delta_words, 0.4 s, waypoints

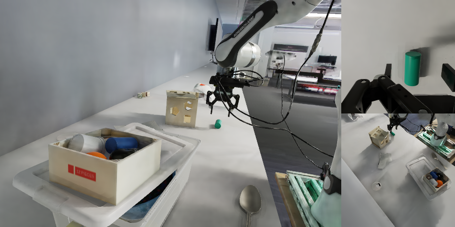R 247 271 936, -1 100 0, -96 -1 27, 74. Camera 341, 2 29 96, 100 -7 0

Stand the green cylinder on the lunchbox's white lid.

R left 1 down 3 away 2 tipaway 2 tipright 1 open 1
